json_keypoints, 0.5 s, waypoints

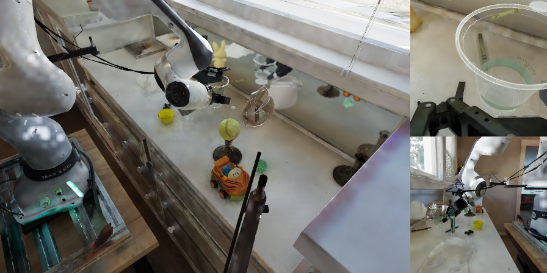R 589 3 39, 74 40 -54, 48 -88 1, 88. Camera 57 -613 587, 45 57 -69, 79 -62 0
{"arm": {"points": [500.3, -45.2, 103.5, 562.9, 50.6, 38.5, 615.1, -44.2, 39.1]}}

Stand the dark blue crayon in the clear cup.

{"arm": {"points": [446.6, -74.0, 155.5, 509.4, 21.9, 90.6, 561.4, -73.2, 90.9]}}
